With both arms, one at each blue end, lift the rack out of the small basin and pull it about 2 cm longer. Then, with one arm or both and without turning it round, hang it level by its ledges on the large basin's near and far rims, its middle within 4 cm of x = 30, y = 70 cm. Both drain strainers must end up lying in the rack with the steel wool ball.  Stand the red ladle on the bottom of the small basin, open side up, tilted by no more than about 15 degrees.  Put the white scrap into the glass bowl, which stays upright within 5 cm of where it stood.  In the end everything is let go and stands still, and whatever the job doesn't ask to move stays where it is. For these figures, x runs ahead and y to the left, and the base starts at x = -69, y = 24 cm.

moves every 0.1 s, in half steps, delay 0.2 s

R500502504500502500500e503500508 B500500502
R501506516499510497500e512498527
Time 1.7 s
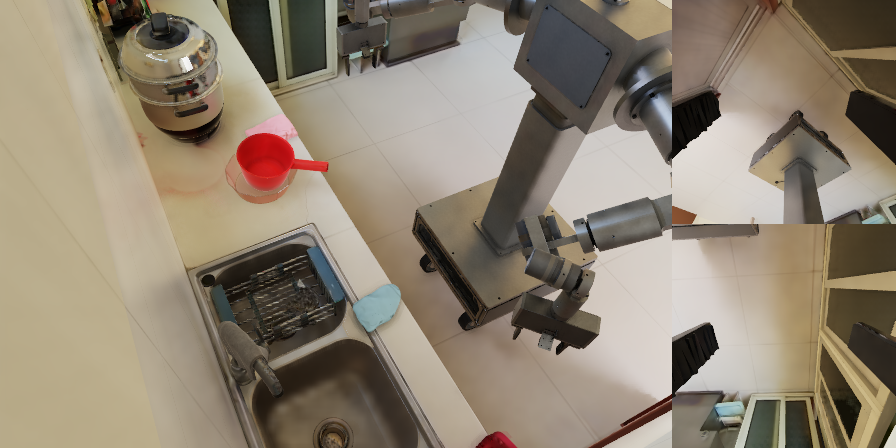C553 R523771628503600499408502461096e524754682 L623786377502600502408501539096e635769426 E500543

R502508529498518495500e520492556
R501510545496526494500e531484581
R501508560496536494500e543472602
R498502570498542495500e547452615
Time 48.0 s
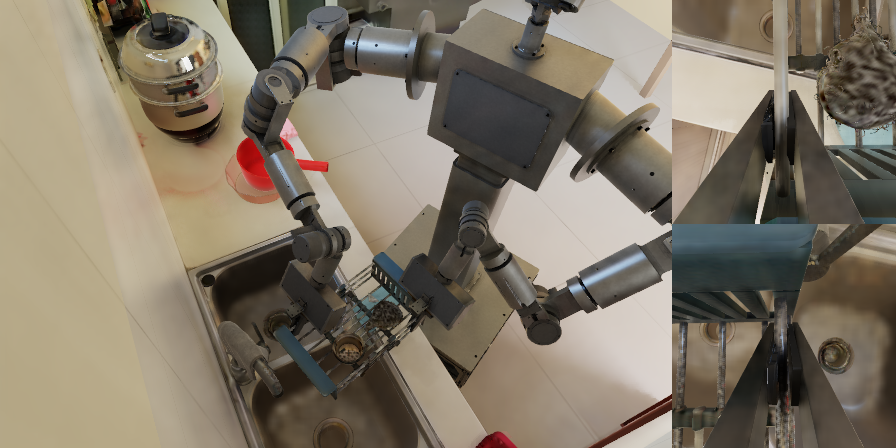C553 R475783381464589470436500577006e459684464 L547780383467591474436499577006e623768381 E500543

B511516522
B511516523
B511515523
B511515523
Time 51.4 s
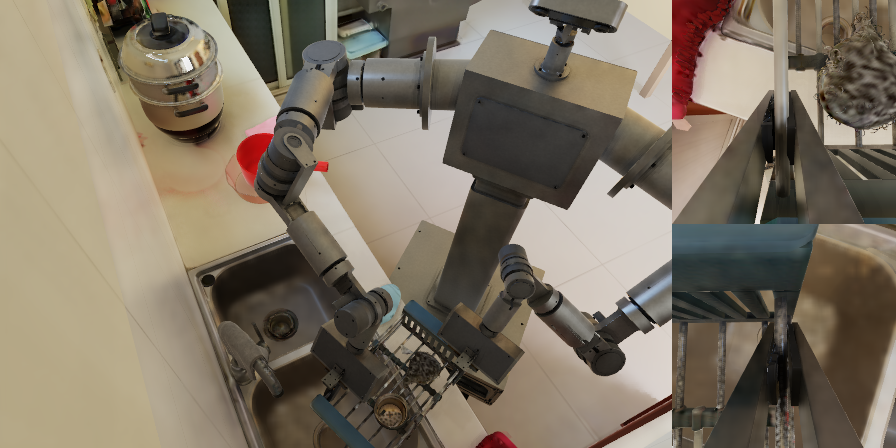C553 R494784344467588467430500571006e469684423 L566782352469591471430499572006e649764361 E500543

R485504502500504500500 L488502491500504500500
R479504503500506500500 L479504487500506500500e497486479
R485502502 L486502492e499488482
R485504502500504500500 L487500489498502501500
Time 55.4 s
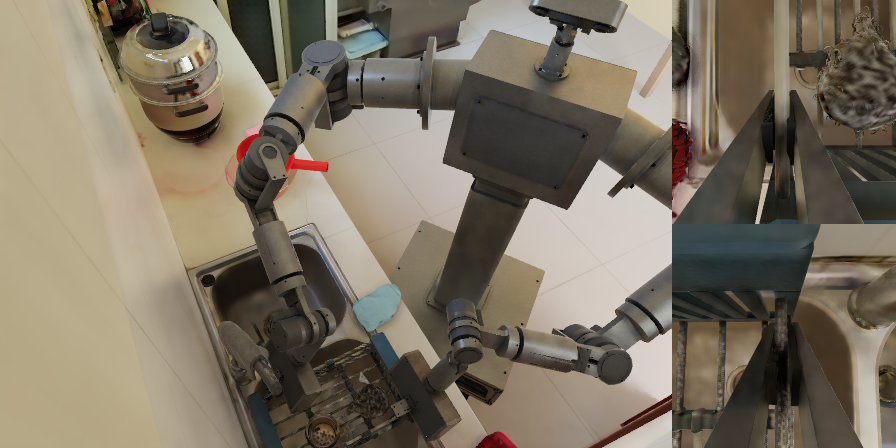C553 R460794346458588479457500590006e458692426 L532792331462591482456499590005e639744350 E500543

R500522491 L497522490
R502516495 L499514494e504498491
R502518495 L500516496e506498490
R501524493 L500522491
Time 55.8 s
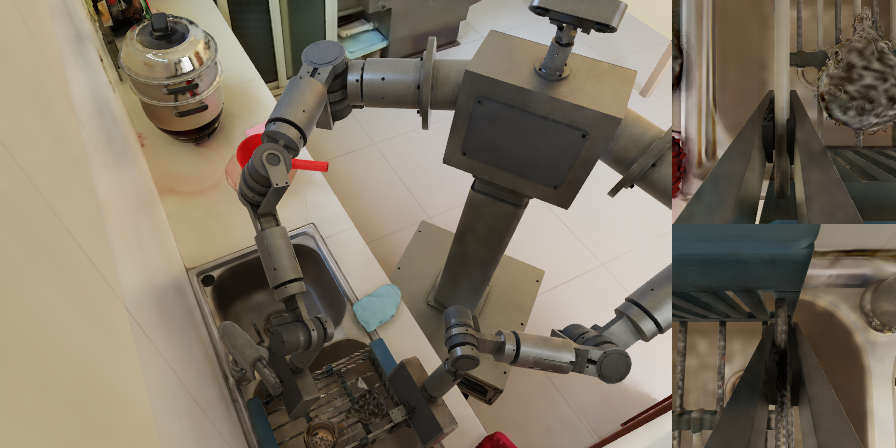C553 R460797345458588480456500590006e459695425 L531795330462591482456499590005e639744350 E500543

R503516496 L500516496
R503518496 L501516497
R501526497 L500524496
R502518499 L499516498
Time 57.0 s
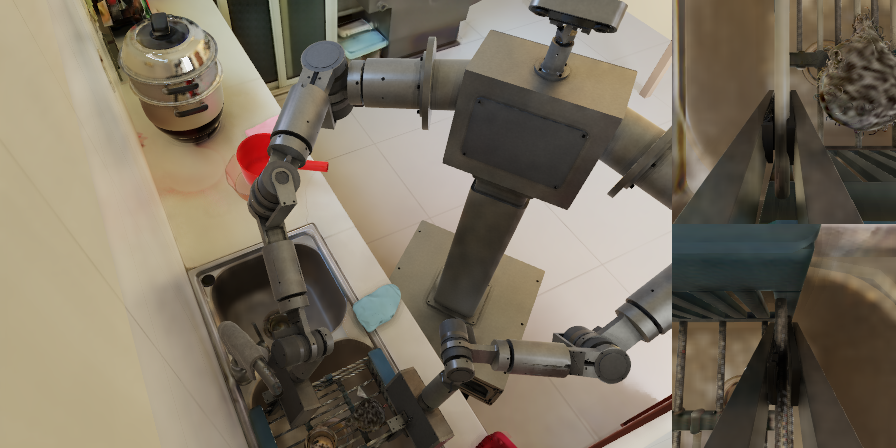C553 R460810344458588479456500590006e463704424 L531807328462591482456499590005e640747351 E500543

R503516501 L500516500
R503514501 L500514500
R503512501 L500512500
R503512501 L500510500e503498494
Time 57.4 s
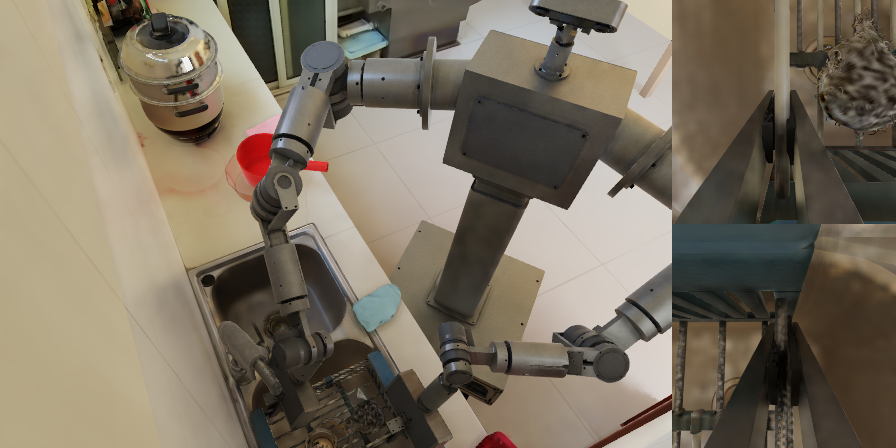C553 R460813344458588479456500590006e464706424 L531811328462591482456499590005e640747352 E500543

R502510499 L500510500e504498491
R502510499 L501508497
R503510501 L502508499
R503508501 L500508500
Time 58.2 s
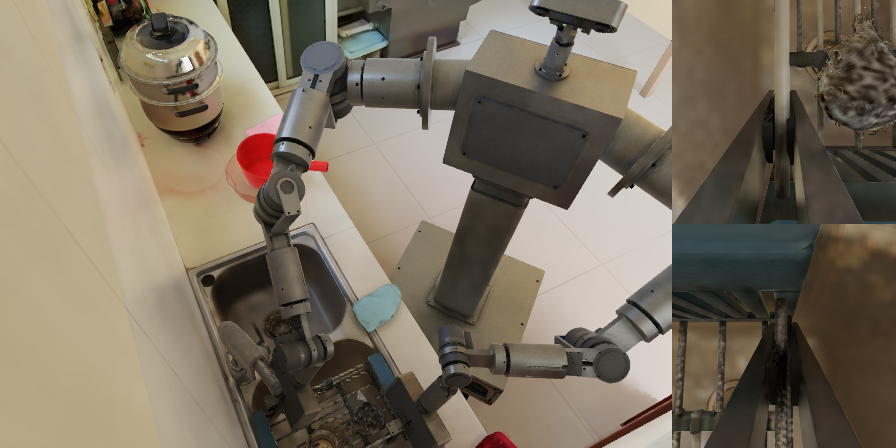C553 R459817343458588479456500590006e465708424 L531814328462591482456499590005e640748352 E500543

R502506499 L500504500
R502506499 L500504500
R503504501 L500506500
R501504502 L500504500
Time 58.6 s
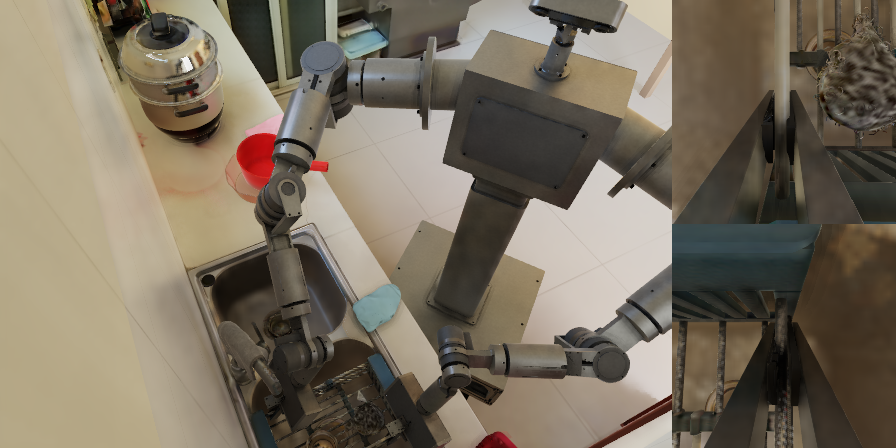C553 R460818343458588479456500590006e466709424 L531815328462591482456499590005e640748352 E500543

R501506502 L500504500
R502506499 L500506500
R502506499 L500506500
R503506501 L500504500
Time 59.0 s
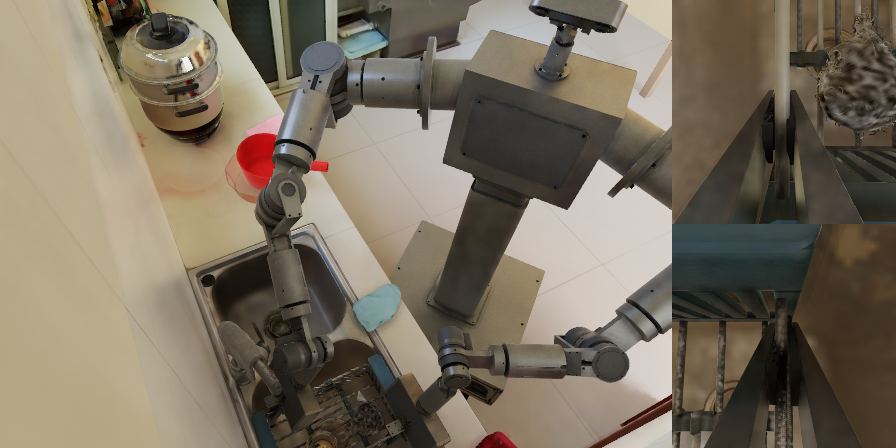C553 R460819343458588479456500590006e466710424 L531816328462591482456499590005e640748352 E500543

R503506501 L500504500
hold
hold
hold
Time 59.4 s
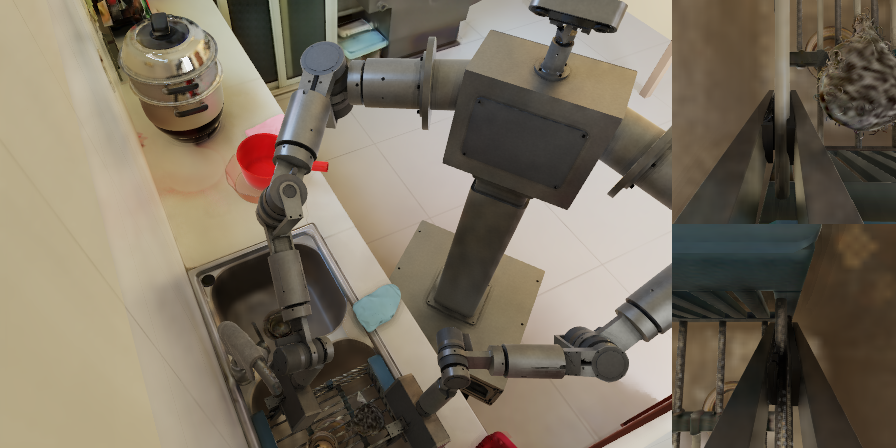C553 R460819344458588479456500590006e466711424 L531817328462591482456499590005e640749353 E500543

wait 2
R500502500502500499519 L500502500500502500519
R502502499502500499519 L500502500500502500519
R503500501500500500505
hold
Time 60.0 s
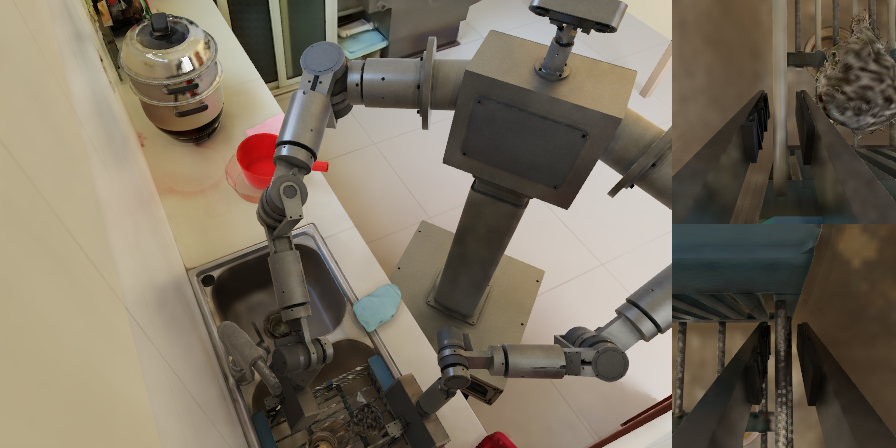C553 R460820343458588480457500590024e467711424 L531817328462591482457499590024e640749353 E500543

hold
hold
hold
hold
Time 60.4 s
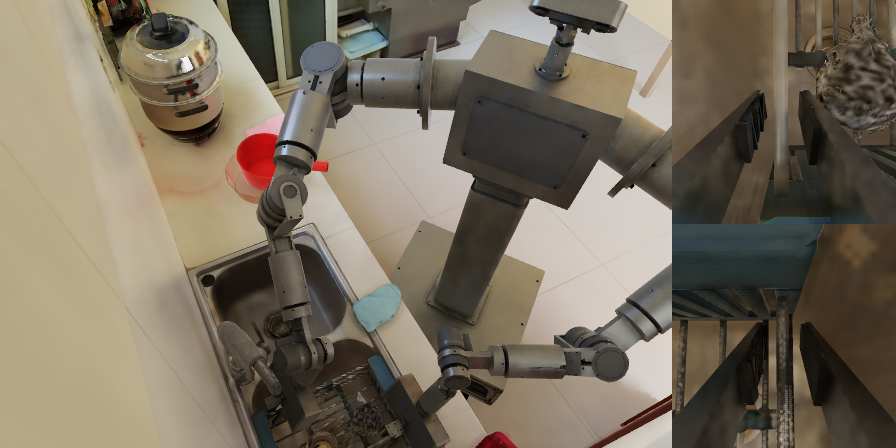C553 R460819343458588480457500590024e467710424 L531817328462591482457499590024e641749352 E500543

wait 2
R504490503 L501490502
R506478503 L503480501
R505474502 L503476501
R505478502 L503482501
R505478502 L502482499
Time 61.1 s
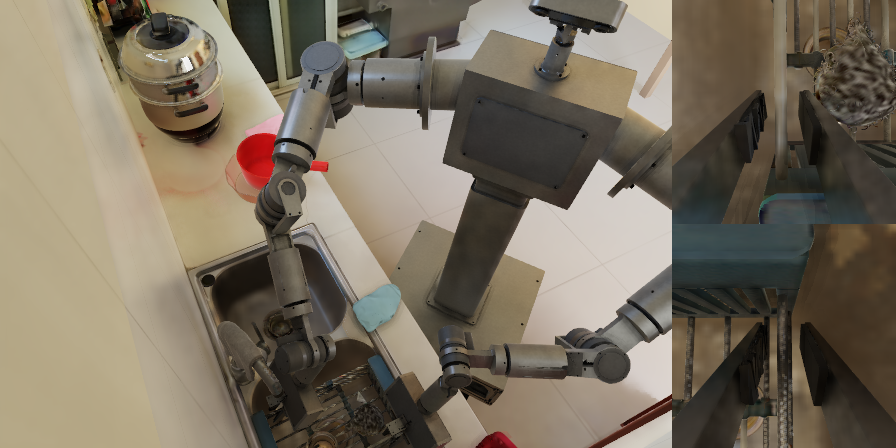C553 R461816344458589480457500590024e466708424 L532814328462591483457499590024e641748351 E500543

R506476503 L503478501
R505474504 L501476502
R504474503 L503476501
R505474502 L503476501
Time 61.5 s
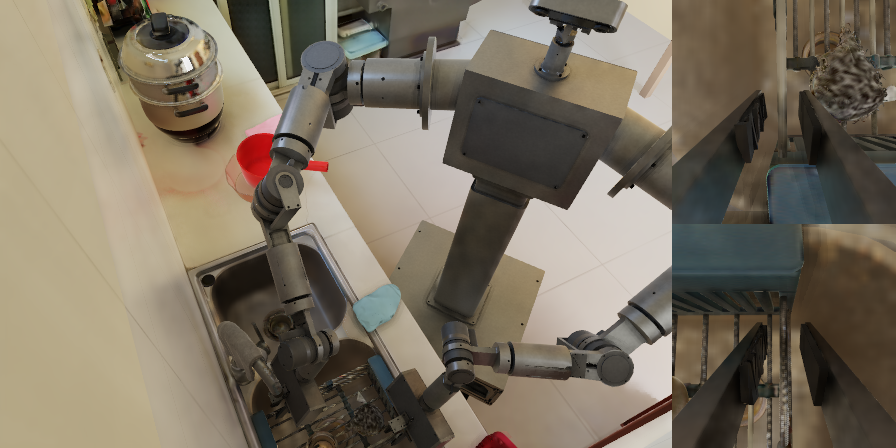C553 R463811345458589480457500590024e464704424 L533809329462591482457500590024e642748350 E500543

R506474503 L503478501
R503484501 L501486502
R503484501 L500486500
R506476503 L503478501
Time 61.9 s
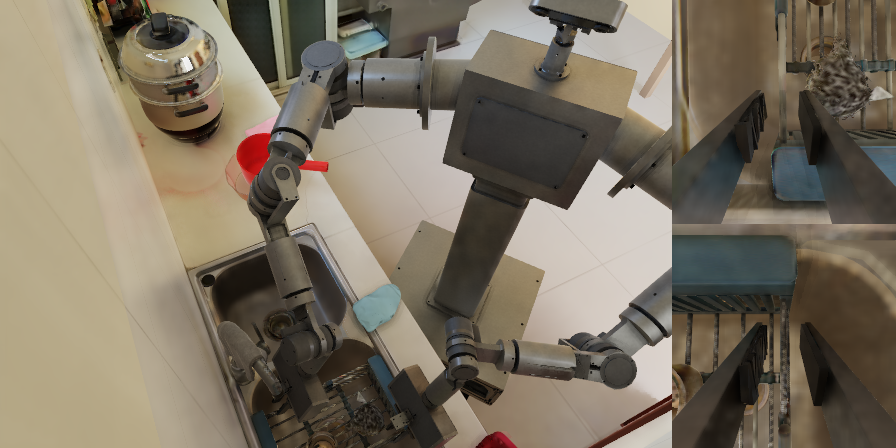C553 R464806345458589480457500590024e463700424 L533805329462591482457499590024e642747348 E500543

R506474503 L503476501
R504478503 L503482501
R500490500 L500492500
hold
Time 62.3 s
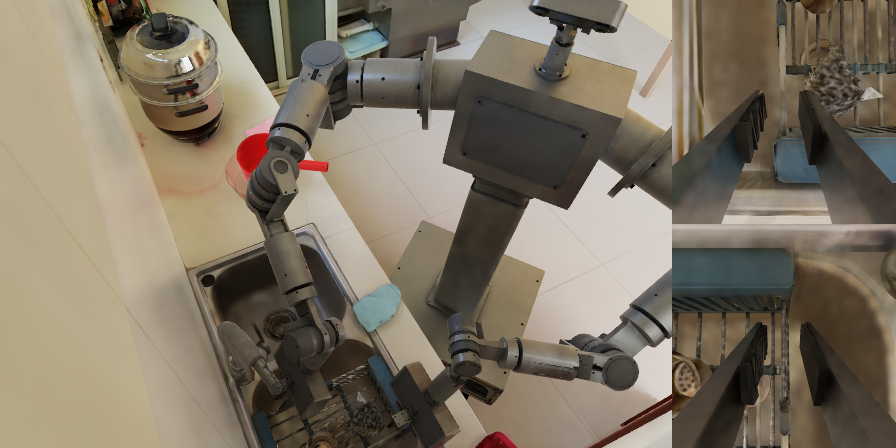C553 R466801346458589480457500590024e462697424 L534801329462591482457499590024e642746347 E500543

hold
hold
L501494513e499506507
L502478545498506501500e497522527
L508460576496512500500e493538550
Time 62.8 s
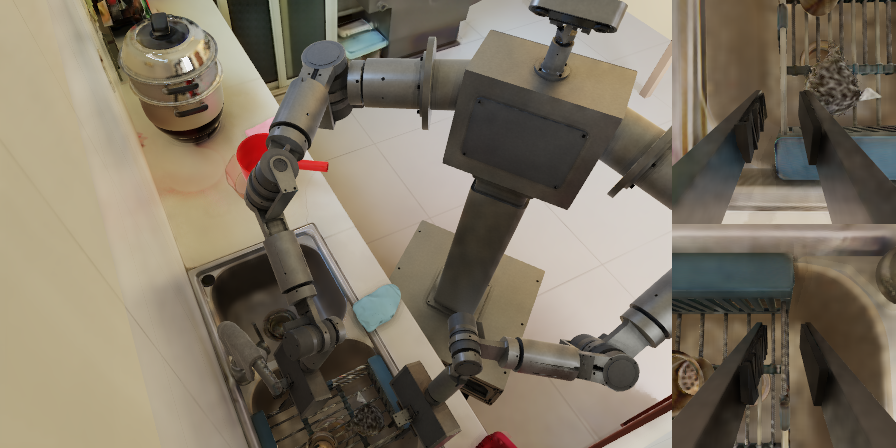C553 R466800346458589480457500590024e462696424 L534800330462591482457500590024e642748349 E500543

L518446586496512500500e492546568
L533438576499506503500e495550581
L552442556504496503500e497550586
L563456536505490502500e500542582
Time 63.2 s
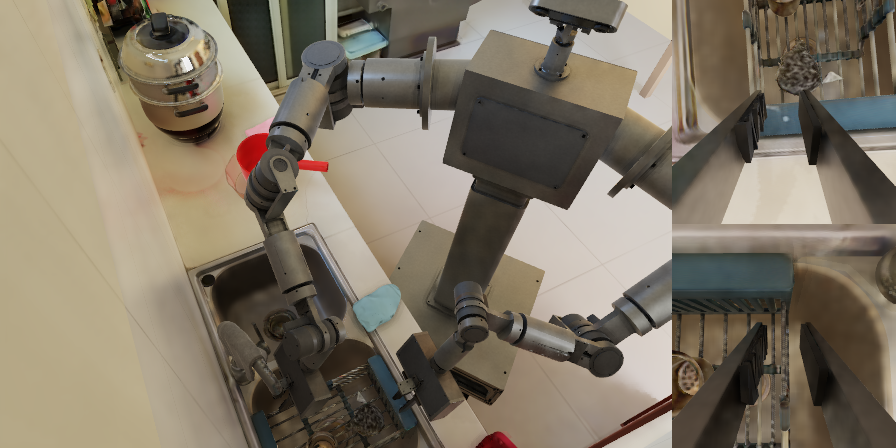C553 R466800346458589480457500590024e462696424 L539788346460590482463503593024e641755361 E500543

L560472522506490499500e501532568
L540488510506492499500e500518541
L515498506e502508515
hold
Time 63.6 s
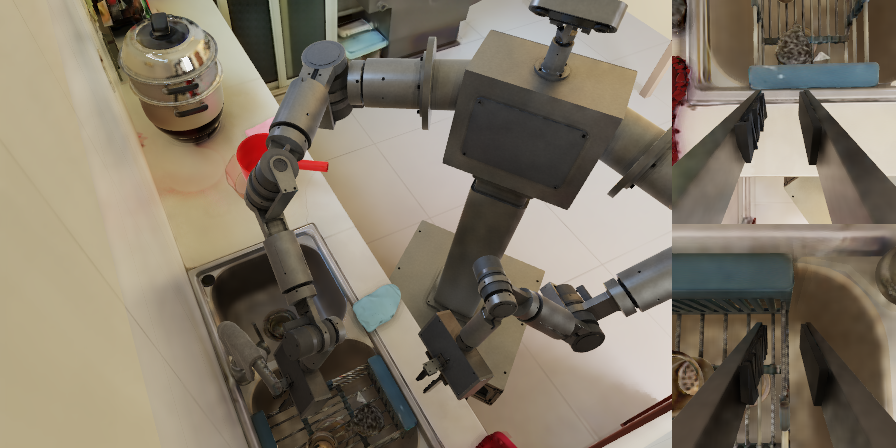C553 R466800346458589480457500590024e462696424 L551781350462591482456499590024e641762374 E500543

hold
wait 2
R504496503499498498500e494494501
R516486507497496495500e479480507
R527474519494492490500e465464515
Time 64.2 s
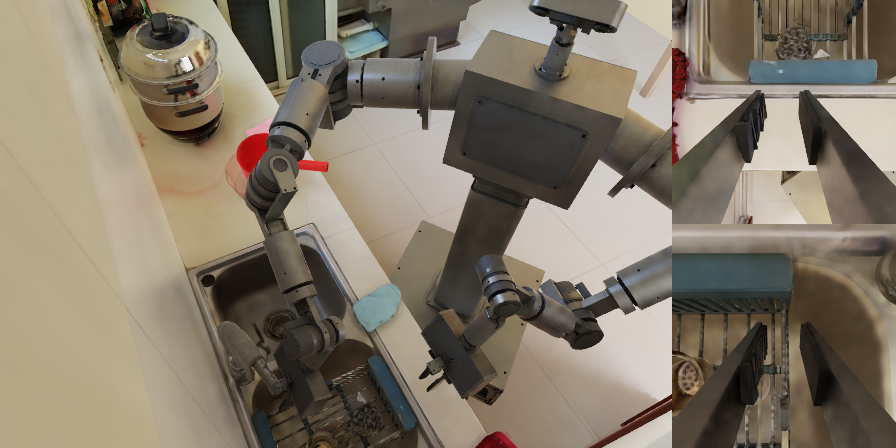C553 R466800346459589479456501590024e460695425 L552781351462591482456499590024e641763376 E500543

R536466532494490485500e451450523
R538462548496490484500e448446529
R539464558497490483500e448446534
R534468561498492485500e452452533
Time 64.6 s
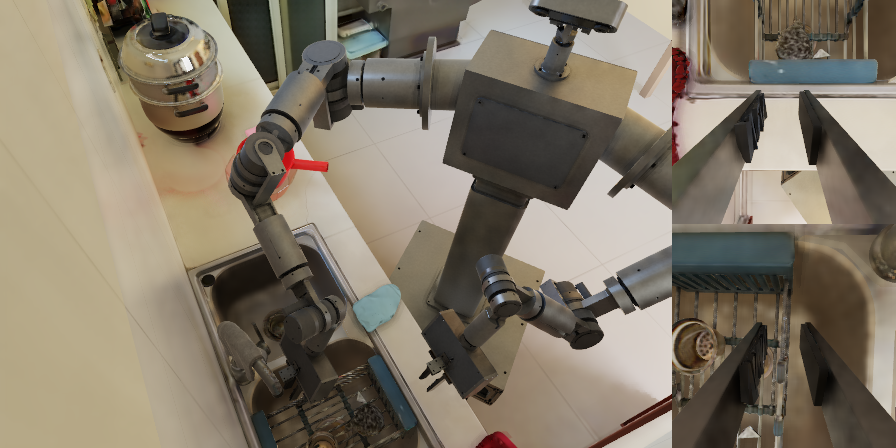C553 R475794354470592473450509586024e452686429 L552781351462591482456499590024e641763376 E500543

R527474556499494487500e464462529
R515484535501496493500e478476519
R502494512e492492507
hold
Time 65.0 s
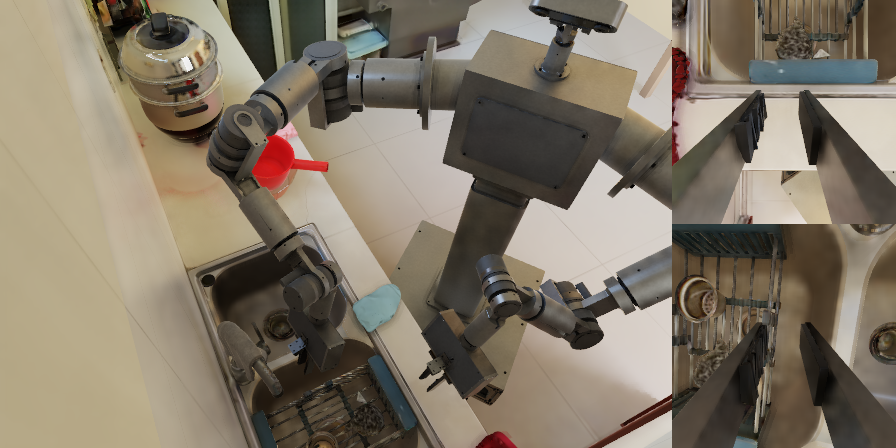C553 R481788365481594472447514584024e444678434 L552781351462591482456499590024e641763376 E500543

hold
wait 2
R491502512e486502508
R463510548505498497500e453504531
R437518592510496494500e416506563
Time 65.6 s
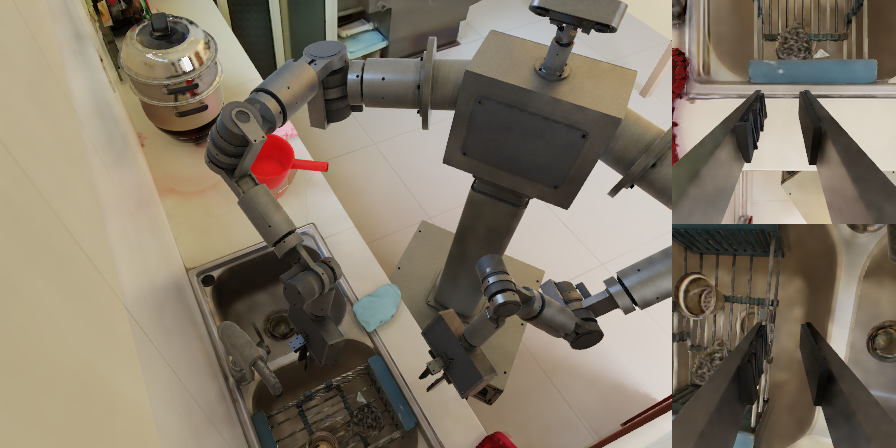C553 R480789367480594472447514584024e440678438 L552781351462591482456499590024e641763376 E500543

R425520628512496493500e394510590
R431518652512494489500e388512612
R449512656509492488500e396516623
R467506644508494489500e415520620
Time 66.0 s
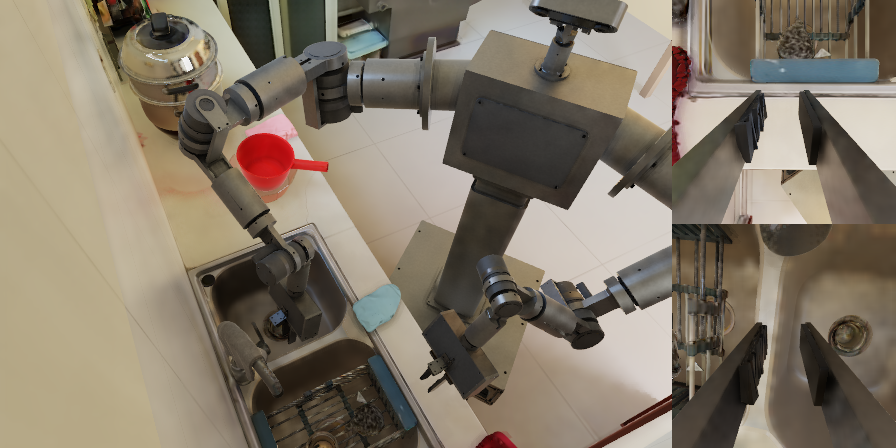C553 R466793393488597480444510582024e423680453 L552781350462591482456499590024e641763376 E500543

R487502612505496488500e440518599
R495500565502498492500e466510562
R498500522e488504523
hold
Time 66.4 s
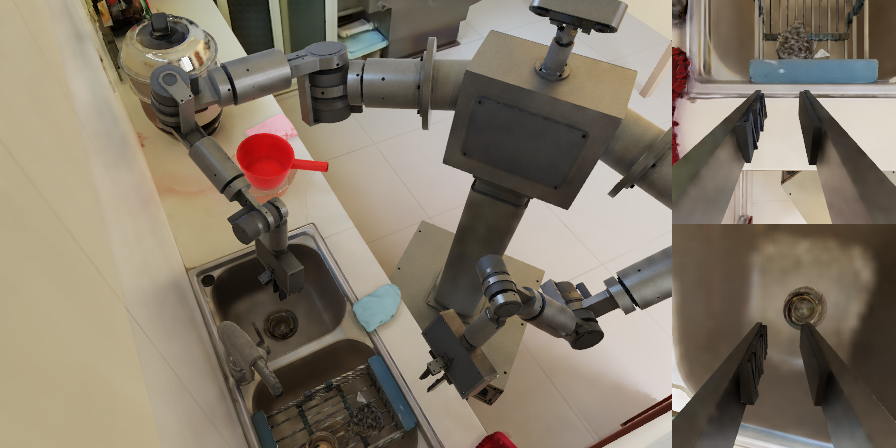C553 R462793418496599483442511581024e408683473 L552781351462591482456499590024e641763376 E500543

hold
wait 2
R498514497e501508497
R495552487497502499500e503530485
R492598482e508556473
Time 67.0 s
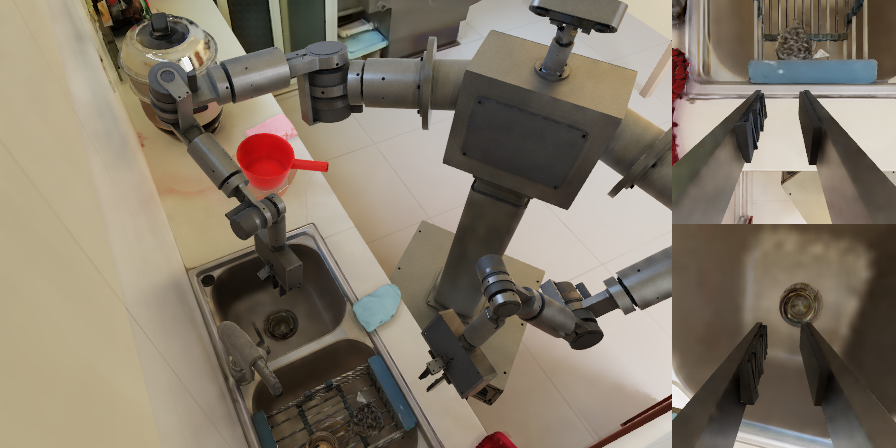C553 R461795418496599483442511581024e408686474 L551781351462591482456499590024e641763376 E500543

R488636491500502500500e513578465
R487660505e517592465
R489666522e519598473
R491652537504498500500e520592482
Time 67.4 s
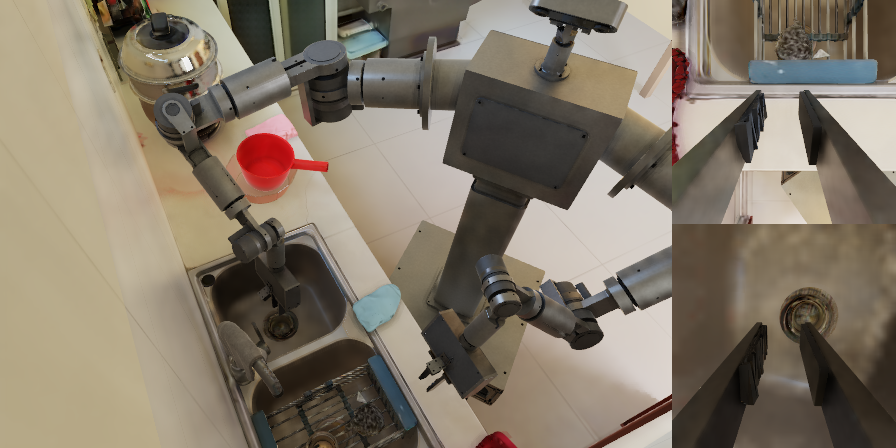C553 R459822415496598481443513581024e410699469 L552781351462591482456499590024e641763376 E500543

R496620541e517574490
R499574530503498501500e511546496
R500528516e505518497
R502504503
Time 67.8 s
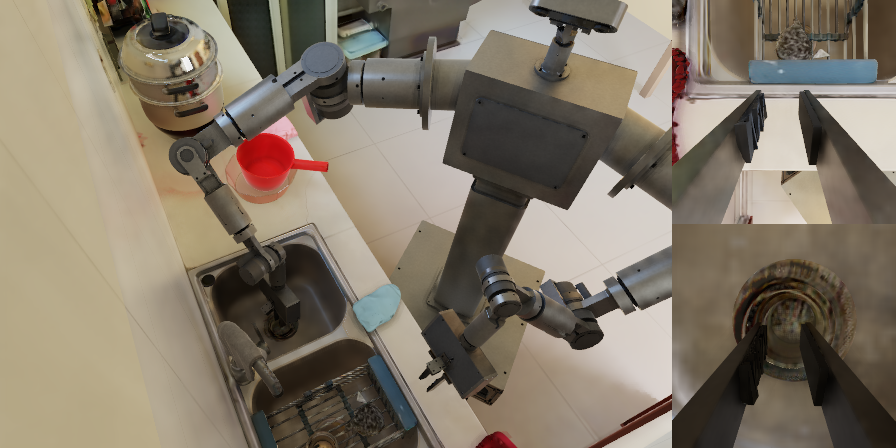C553 R457848422496598483442512580024e413713466 L552781351462591482456499590024e641763376 E500543

hold
hold
hold
R499508498500500500476
R498514497500500500476
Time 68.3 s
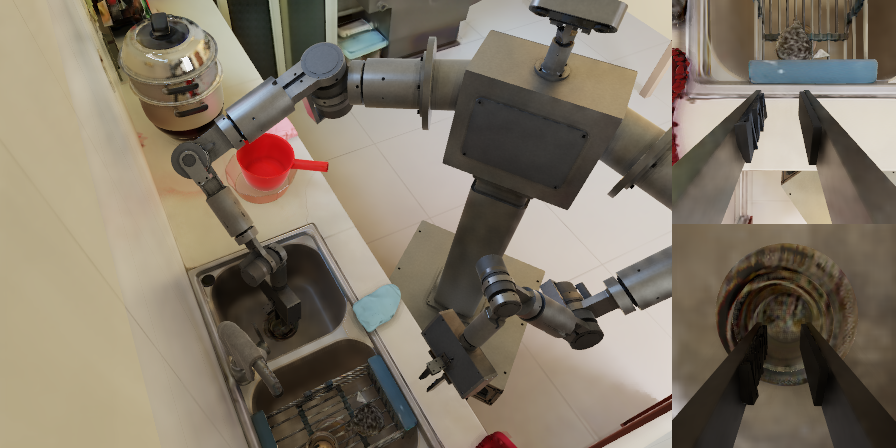C553 R457849422496598483442512580024e414715466 L552781351462591482456499590024e641763376 E500543

R499516498
R500512500
R500510500
R501510497
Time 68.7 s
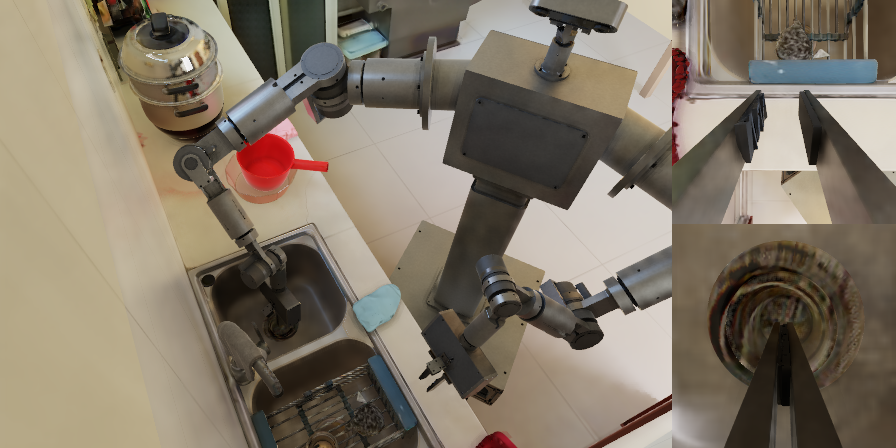C553 R457851422496598483442511581000e414717465 L552781351462591482456499590024e641763376 E500543

R501510497
R501508497
R501508497
R501508497
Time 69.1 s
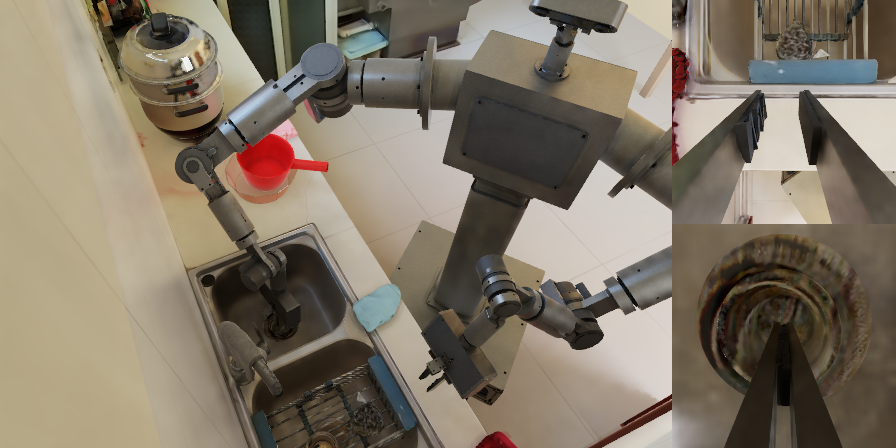C553 R457854422496598483442511581000e415718465 L552781351462591482456499590024e641763376 E500543

R501506497
R501504497
R502504499
R502504499
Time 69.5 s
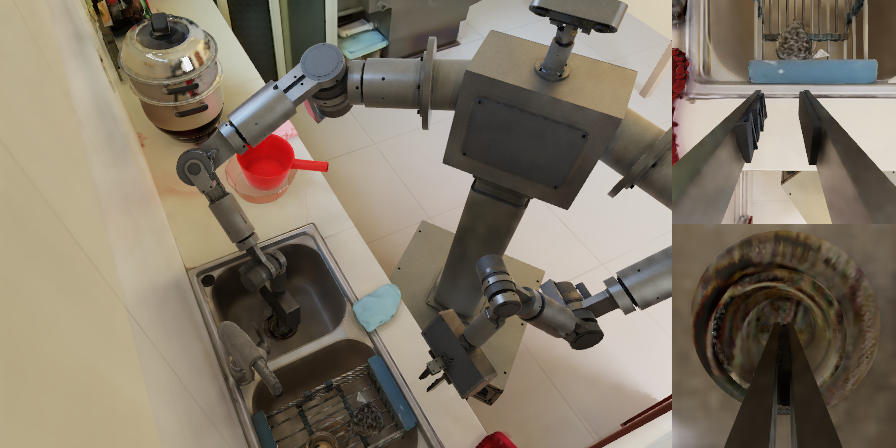C553 R456855421496598483442511581000e415719464 L552781351462591482456499590024e641763376 E500543

R501504497
R501504497
R501506497
R501506497
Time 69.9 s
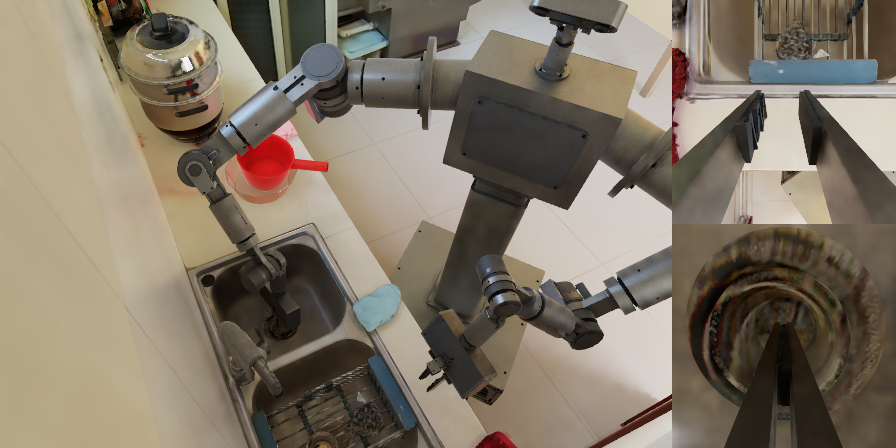C553 R456856421496598483442511581000e416720464 L552781351462591482456499590024e641763376 E500543

R502504499
R502504499
R501504497
R501504497
